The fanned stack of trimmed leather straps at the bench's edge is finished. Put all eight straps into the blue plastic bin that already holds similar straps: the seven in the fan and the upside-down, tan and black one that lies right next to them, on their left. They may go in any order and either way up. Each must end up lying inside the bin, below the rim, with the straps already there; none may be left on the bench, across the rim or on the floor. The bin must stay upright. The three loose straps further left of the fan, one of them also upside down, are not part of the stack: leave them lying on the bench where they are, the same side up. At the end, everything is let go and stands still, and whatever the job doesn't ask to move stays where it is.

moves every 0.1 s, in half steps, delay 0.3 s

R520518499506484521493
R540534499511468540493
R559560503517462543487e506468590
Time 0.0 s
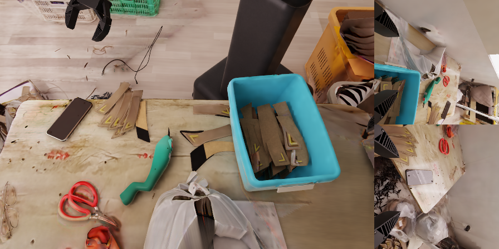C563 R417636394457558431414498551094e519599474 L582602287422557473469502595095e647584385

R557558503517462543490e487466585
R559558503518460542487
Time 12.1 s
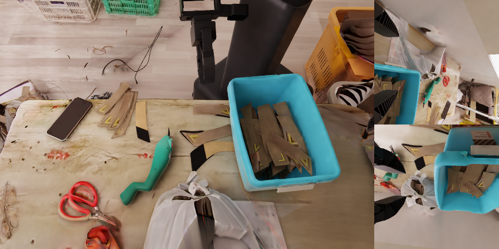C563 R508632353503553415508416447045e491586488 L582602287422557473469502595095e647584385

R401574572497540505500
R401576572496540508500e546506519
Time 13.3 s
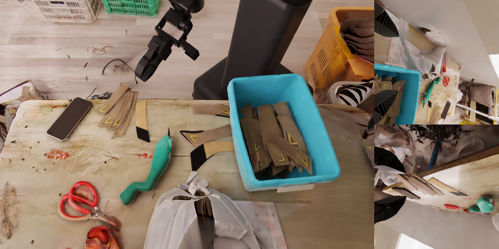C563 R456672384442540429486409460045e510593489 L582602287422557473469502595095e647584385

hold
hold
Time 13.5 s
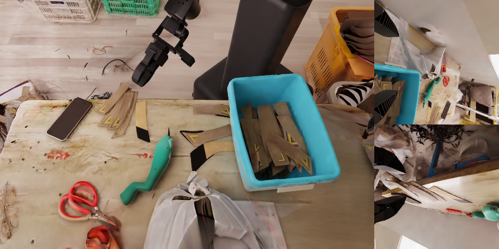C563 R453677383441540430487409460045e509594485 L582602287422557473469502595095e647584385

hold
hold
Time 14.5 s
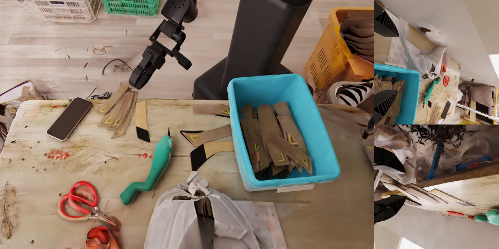C563 R448679379441540430486409460045e507596480 L582602287422557473469502595095e647584385

R483494475
R497492493502500499484
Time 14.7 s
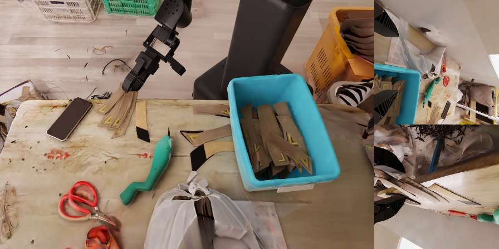C563 R444679374441539430486409460045e505597475 L582602287422557473469502595095e647584385

R504488502500498500484
R506486508500498500466
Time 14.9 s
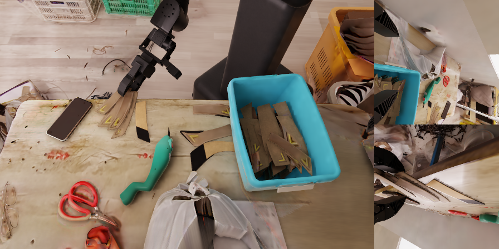C563 R442679372441539430486409460045e504597472 L582602287422557473469502595095e647584385

R504490512500500500474
R503492507500500500476
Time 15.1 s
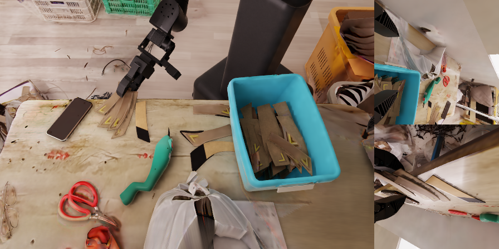C563 R442677371441540430486409460034e504597473 L582602287422557473469502595095e647584385

R501496507500500500488
R501494507502500499491
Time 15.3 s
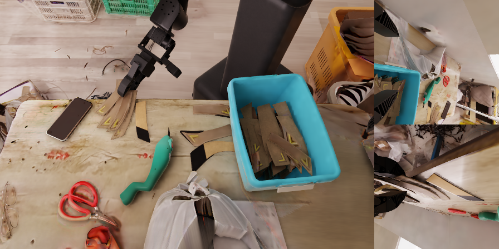C563 R443676372441540429486409460012e504597475 L582602287422557473469502595095e647584385

R499490506502500499491
R498470504501500502491
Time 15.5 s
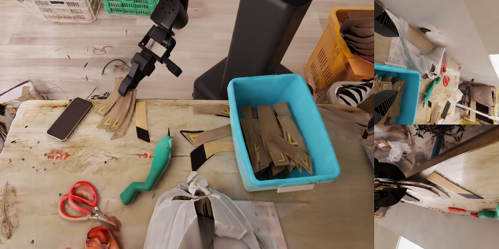C563 R443676372442539429486409461011e504596476 L582602287422557473469502595095e647584385

R498454504
R495422491
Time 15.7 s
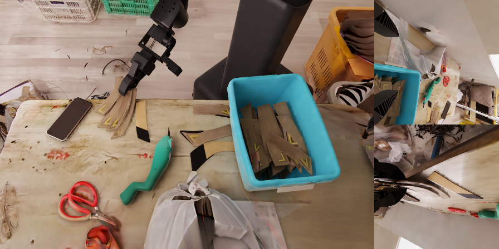C563 R443675373442540429486409460010e503596477 L582602287422557473469502595095e647584385

R492398478
R488380466
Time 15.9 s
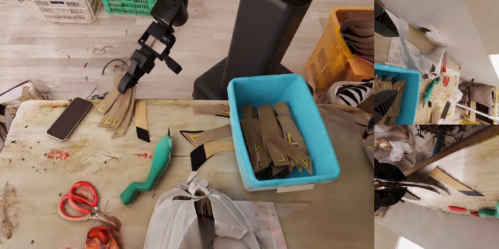C563 R443671373441540430486410459010e503595479 L582602287422557473469502595095e647584385

R487380464
R491426476
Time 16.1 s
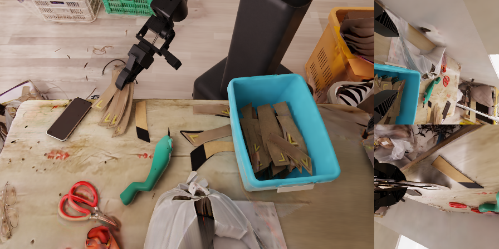C563 R442661371441541430486410459010e501593483 L582602287422557473469502595095e647584385

R494468489
hold
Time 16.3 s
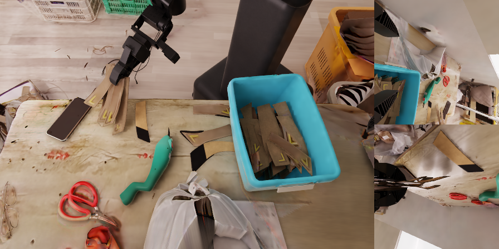C563 R441650368442541430486410459010e499592485 L582602287422557473469502595095e647584385

hold
hold
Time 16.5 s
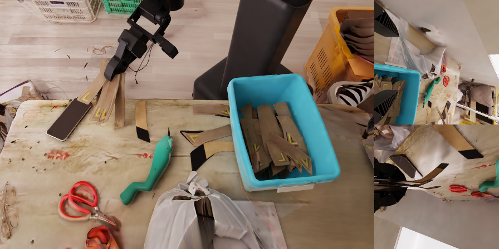C563 R441646366442540429486409460010e498591485 L582602287422557473469502595095e647584385

hold
hold
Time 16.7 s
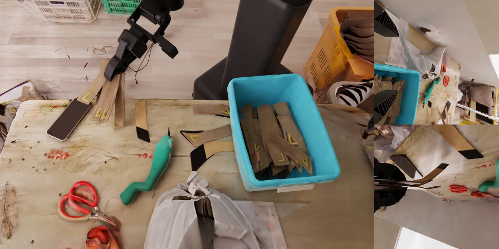C563 R441646366442540429487409460009e498591485 L582602287422557473469502595095e647584385

hold
hold
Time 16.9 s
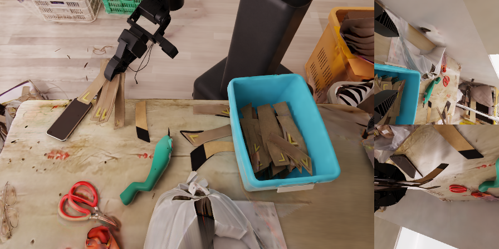C563 R440646366441540429487409460009e498591485 L582602287422557473469502595095e647584385

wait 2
R540470480499488498492
R580440459499476498492
R604424447497470497492
R605426449499470498492
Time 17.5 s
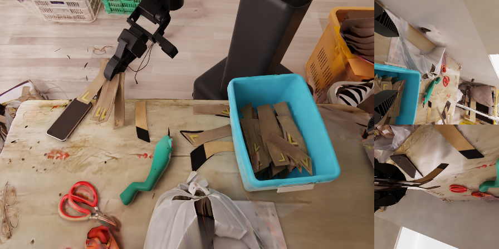C563 R442644366443540428487410459009e498590486 L582602287422557473469502595095e647584385

R602424448499470498492
R602422445497468497492
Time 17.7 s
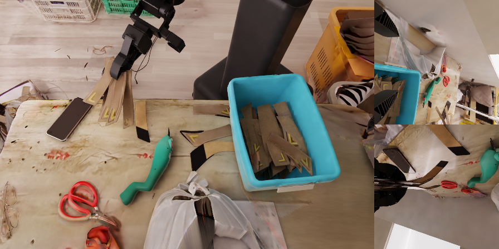C563 R452637360451541423491410458009e496589488 L582602287422557473469502595095e647584385

R598418446496468498492
R599420448497470500492
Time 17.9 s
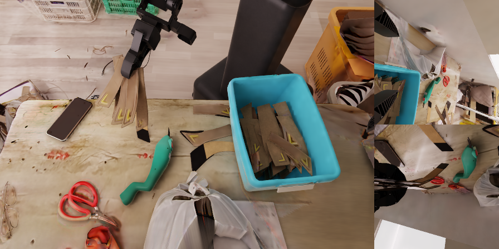C563 R463630356460541418495410457009e495588489 L582602287422557473469502595095e647584385

R602426448497472500492
R607432447497472500492
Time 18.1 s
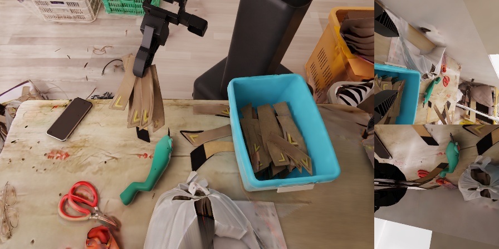C563 R473622350470541414499410457009e493587488 L582602287422557473469502595095e647584385

R612448451499474498492
R616456453499476498492
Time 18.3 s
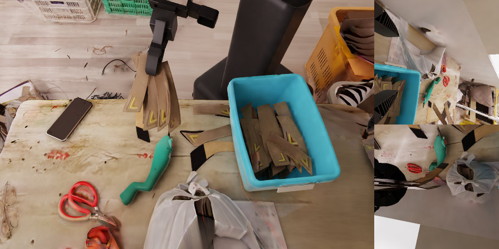C563 R483615346478541411503410457009e491588485 L582602287422557473469502595095e647584385

R624472453497476497492
R627480454497478497492
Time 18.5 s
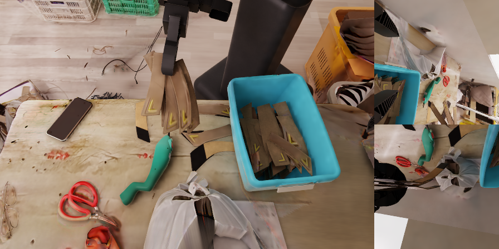C563 R493610341486541410506410458009e492590481 L582602287422557473469502595095e647584385

R628494458500480500492
R630494457500480500492
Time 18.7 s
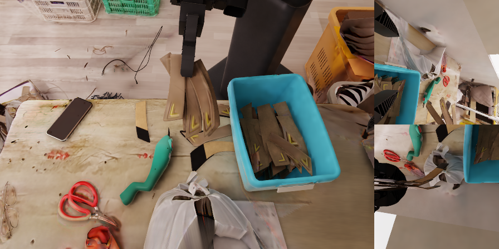C563 R506606336494540409509409459009e494593476 L582602287422557473469502595095e647584385

R628500458500480497492
R627500459500482497492e549520440
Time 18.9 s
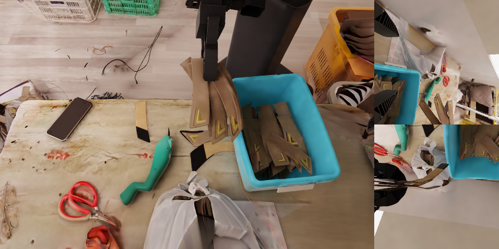C563 R518605332500540408512409460009e497595470 L582602287422557473469502595095e647584385

R610520465503484500492
R599534469504486502492
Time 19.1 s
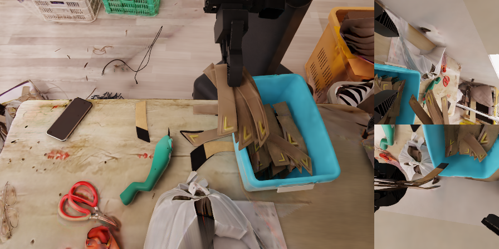C563 R531605327507540409514409461009e502598464 L582602287422557473469502595095e647584385

R572560478508490504492
R561572484508492504492
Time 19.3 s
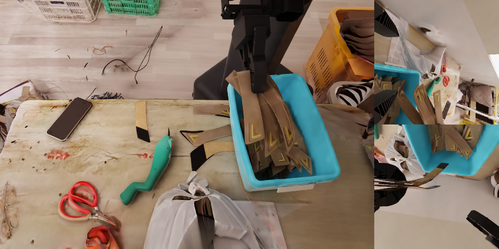C563 R542606324512541409515409461009e506599458 L582602287422557473469502595095e647584385

R536590494513496507492
R523596502516498507492e502500480
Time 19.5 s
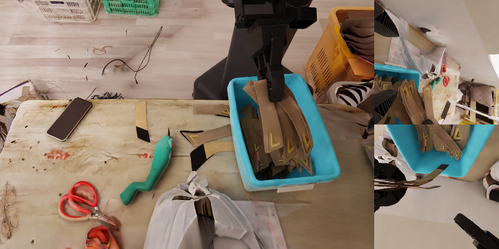C563 R550611321514543411518410459009e510600455 L582602287422557473469502595095e647584385

R509594511520500509492e492498481
R501586514523498512492
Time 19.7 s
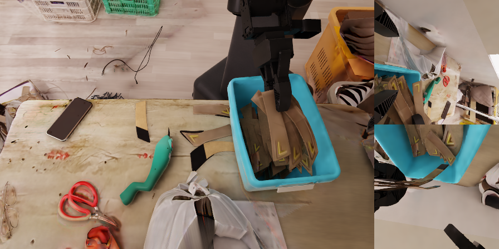C563 R554620320514547413520412456009e511601453 L582602287422557473469502595095e647584385

R497578518524498514492
R492574522525498515492
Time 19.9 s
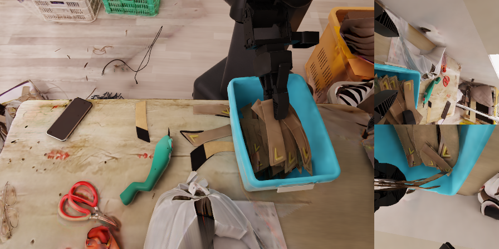C563 R554630322512554417523417450009e511600451 L582602287422557473469502595095e647584385

R499544514515498509537
R504514502504498502537
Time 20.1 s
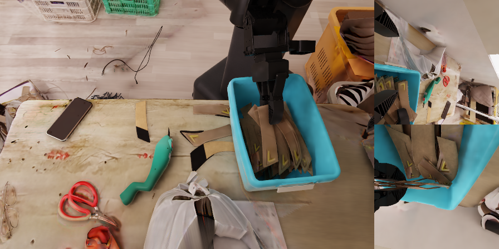C563 R553638324510562422527423442009e511600450 L582602287422557473469502595095e647584385

R504502499500498500531
R504500499500498500514e491498492
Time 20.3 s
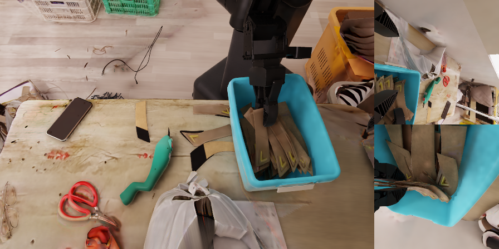C563 R552644325507567426530428438014e511600449 L582602287422557473469502595095e647584385

R503500497e491498492
hold
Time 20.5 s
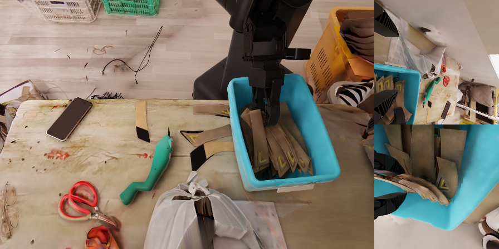C563 R553644325508567426530428437041e511600448 L582602287422557473469502595095e647584385

hold
hold
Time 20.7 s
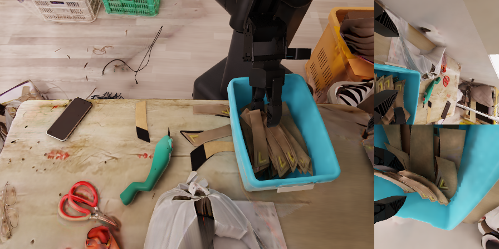C563 R553644325508567426530428438045e510600448 L582602287422557473469502595095e647584385

hold
hold
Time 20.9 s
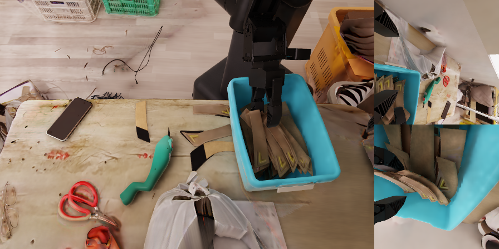C563 R553644325508567426530428438045e510600448 L582602287422557473469502595095e647584385

R491476520
R479454540502502499500
R463434540502504496500
R457422530499506493500
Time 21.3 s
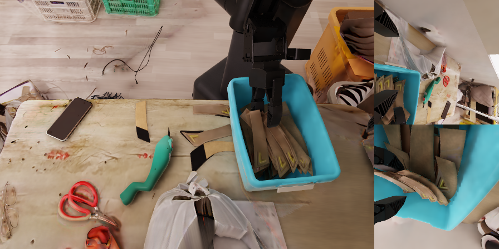C563 R552642327508567426530428438045e509600449 L582602287422557473469502595095e647584385

R441426519501514489500
R430438515506520482500
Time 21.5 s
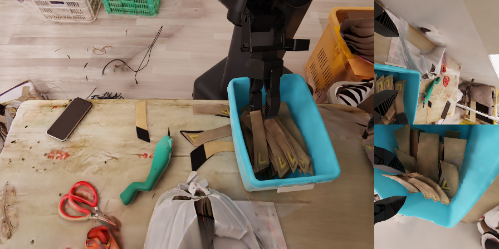C563 R549637331508568427529429436045e506599453 L582602287422557473469502595095e647584385

R422468514510530474500
R417494515512538470500
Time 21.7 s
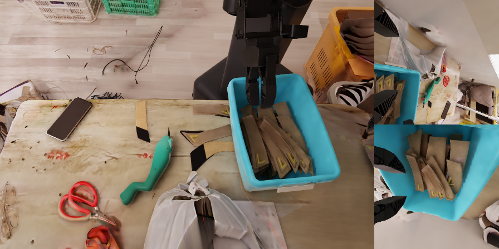C563 R544629334508568428524428435045e503599455 L582602287422557473469502595095e647584385

R417520518515542465500e505500522
R414528518516544459500e507500518
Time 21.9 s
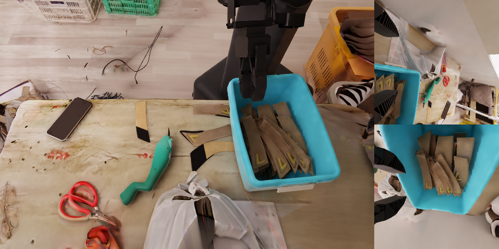C563 R536625335507570429510429431045e503599457 L582602287422557473469502595095e647584385

R411534518517546461500
R410538519518548462500
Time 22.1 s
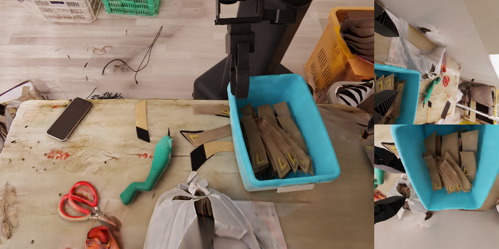C563 R528627336506573432490433427045e503599459 L582602287422557473469502595095e647584385

R413546519517548463500
R410552519517550463500
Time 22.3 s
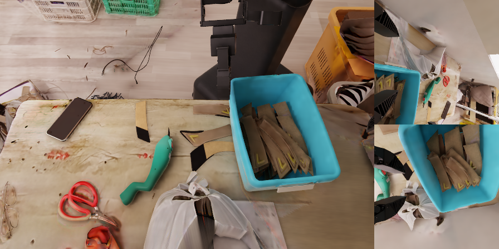C563 R519630338506576435469440426045e505599460 L582602287422557473469502595095e647584385

R408562520518552465500e507502487
R408568520516552466500e498500481
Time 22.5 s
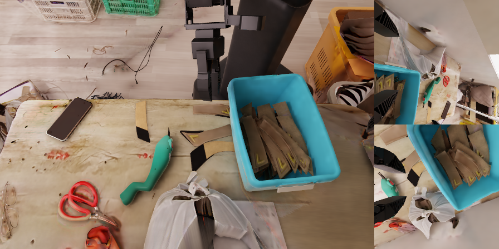C563 R511634340506579439449450430045e507600460 L582602287422557473469502595095e647584385

R404570518516552469500
R404570518517552471500
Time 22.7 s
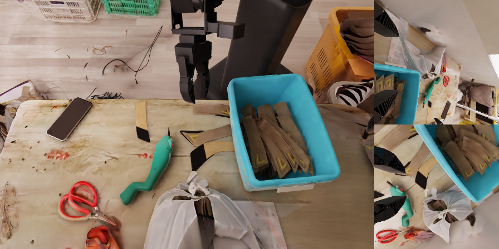C563 R502640342507582443431463438045e508600459 L582602287422557473469502595095e647584385

R407568519514546473500
R408564520512542477500e470492470
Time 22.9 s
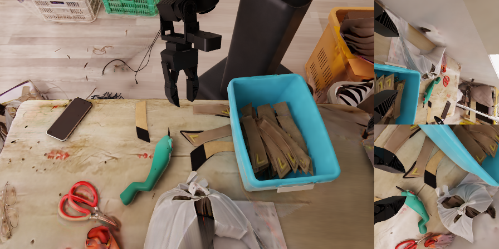C563 R493648344506584447417475451045e509600456 L582602287422557473469502595095e647584385

R408560523511534481500e455490480
R408554523508524488500
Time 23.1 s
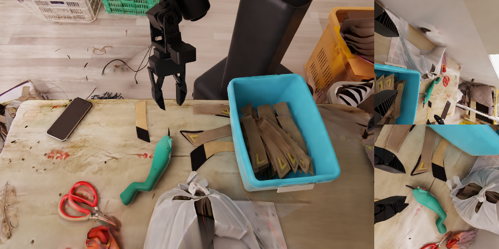C563 R484655345506586450408486464045e509600452 L582602287422557473469502595095e647584385

R414552524507520492500
R421552523507516492500
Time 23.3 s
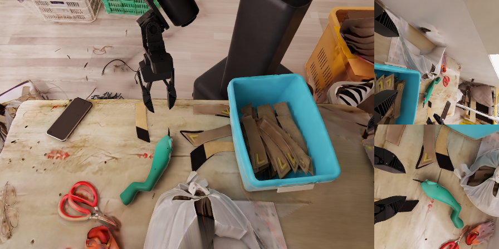C563 R476661347507588453403495476045e506599450 L582602287422557473469502595095e647584385

R453528512503510495500e468490495
R479508506e478494505
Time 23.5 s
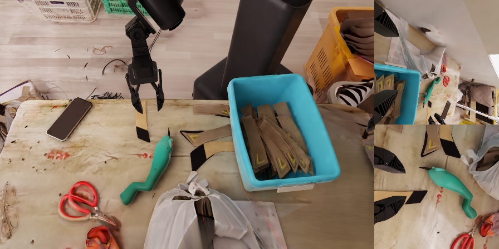C563 R467667350506589454402498483045e503598448 L582602287422557473469502595095e647584385

hold
hold
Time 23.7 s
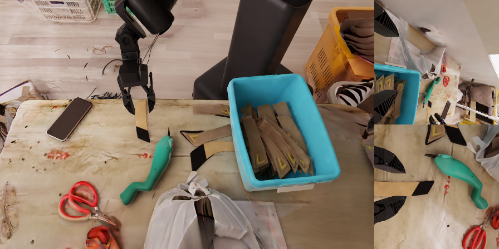C563 R462670351507589455401501487045e501598447 L582602287422557473469502595095e647584385

hold
hold
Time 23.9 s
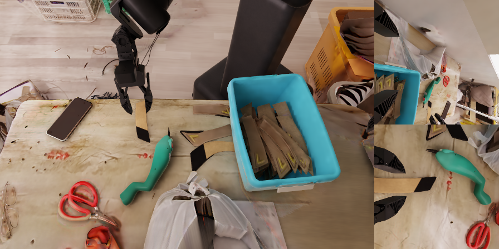C563 R462670351507589455401501487045e499597447 L582602287422557473469502595095e647584385

R499518498
R500536497
R502546499
R499546498e485494494
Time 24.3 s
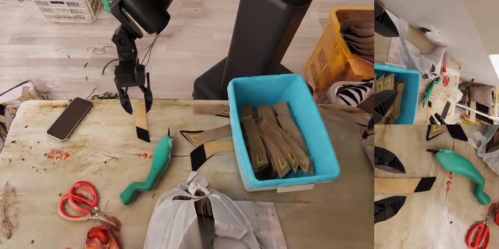C563 R461671351506589455401500487045e499597447 L582602287422557473469502595095e647584385

R497532500e479492499
R494520505
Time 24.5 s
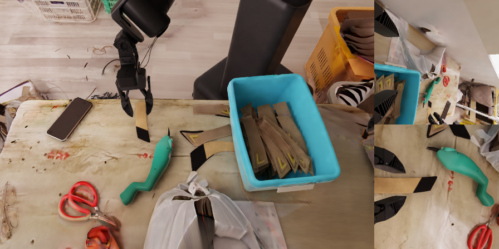C563 R462676350506589455401500486045e499597446 L582602287422557473469502595095e647584385

R498508501500500503492
R501504502501500502492
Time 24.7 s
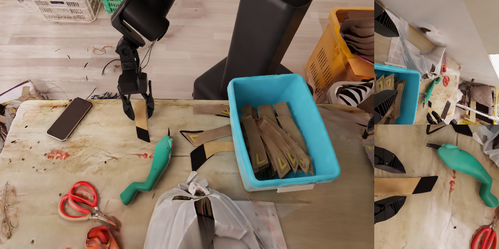C563 R461679350506589455401501487045e498596445 L582602287422557473469502595095e647584385

R504502502500500500481e485494507
R503504503500500500484e481494508
